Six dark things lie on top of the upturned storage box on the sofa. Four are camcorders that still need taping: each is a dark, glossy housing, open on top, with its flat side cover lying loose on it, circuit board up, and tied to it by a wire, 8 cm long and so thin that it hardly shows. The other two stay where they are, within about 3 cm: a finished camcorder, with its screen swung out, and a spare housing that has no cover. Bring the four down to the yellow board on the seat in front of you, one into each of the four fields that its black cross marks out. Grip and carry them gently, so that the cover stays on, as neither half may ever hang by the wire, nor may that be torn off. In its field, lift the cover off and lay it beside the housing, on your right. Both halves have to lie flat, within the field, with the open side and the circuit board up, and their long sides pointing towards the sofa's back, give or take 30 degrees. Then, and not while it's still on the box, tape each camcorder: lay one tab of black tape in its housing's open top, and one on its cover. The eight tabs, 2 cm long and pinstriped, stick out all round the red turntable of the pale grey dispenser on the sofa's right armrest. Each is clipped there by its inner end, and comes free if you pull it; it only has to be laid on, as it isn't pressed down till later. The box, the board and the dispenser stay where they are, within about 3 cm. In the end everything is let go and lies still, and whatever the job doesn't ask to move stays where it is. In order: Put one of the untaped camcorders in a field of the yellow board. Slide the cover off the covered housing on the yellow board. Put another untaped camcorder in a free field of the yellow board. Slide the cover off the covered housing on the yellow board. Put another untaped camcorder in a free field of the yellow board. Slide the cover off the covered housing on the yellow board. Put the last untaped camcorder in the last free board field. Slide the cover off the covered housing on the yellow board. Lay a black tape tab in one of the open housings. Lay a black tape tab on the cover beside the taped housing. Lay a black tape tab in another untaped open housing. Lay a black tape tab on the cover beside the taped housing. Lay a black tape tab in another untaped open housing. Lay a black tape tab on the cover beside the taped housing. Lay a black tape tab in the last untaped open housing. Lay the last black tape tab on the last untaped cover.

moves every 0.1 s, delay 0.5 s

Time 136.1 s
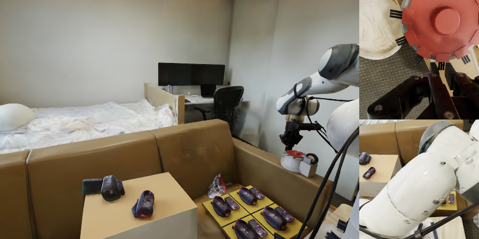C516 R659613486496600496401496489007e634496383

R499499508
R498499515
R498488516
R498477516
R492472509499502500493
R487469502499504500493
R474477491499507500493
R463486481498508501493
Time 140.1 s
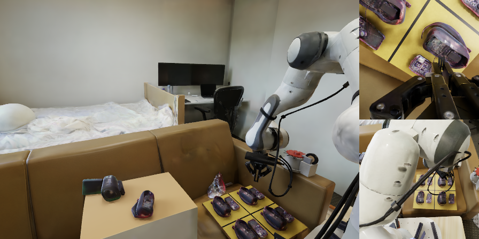C516 R602644454499600498414500551007e608488388

R501526516
R501524516
R501520515
R500519514
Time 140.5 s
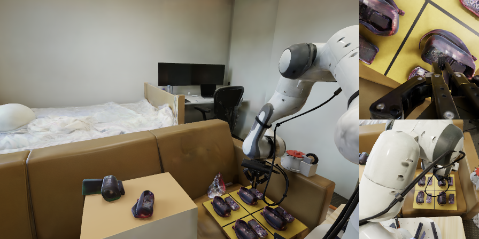C516 R600653453499600498417500556007e605494391

R500519514
R500520513
R500520513
R500518513
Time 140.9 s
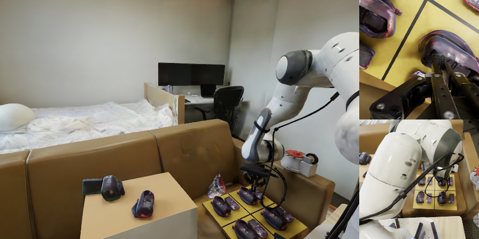C516 R600658453500600498418501557007e605498392

R500515513
R500512513
R500511513
R500510513
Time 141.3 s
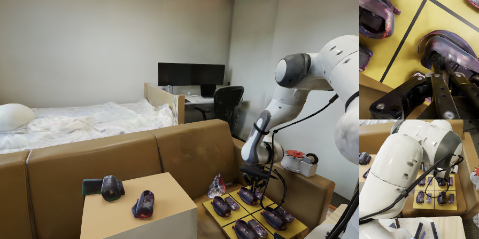C516 R600660453500600498418501557007e605500393

R500510511
R500507509
R501504506
R501501503
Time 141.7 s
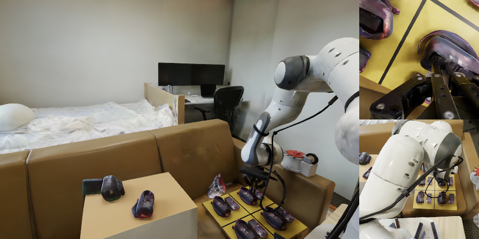C516 R600661454500600498418501557007e604502393

R501499501
R501498499
R500497498
R500498497
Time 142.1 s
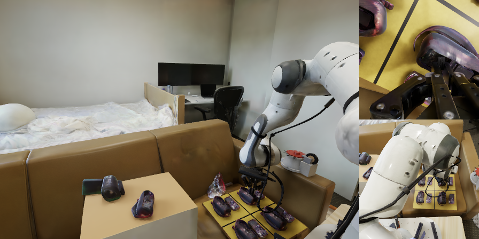C516 R600664457500600499418501558007e603504394

R500498497
R500498497
R500498497
R500498497
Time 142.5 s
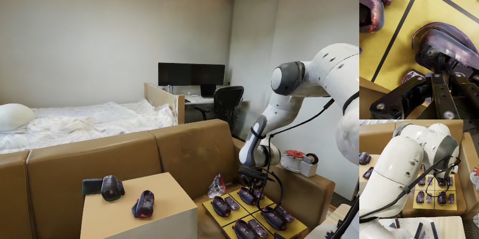C516 R600664457500600500418501557007e603505394

R500498497
R500498497
R500498498
R500497498
R500497499
R500497499
R499497500
R499498500
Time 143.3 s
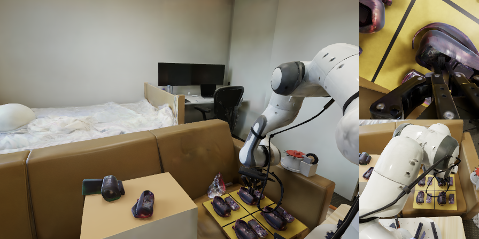C516 R600665457500600499418501557007e603505394

hold
hold
hold
hold
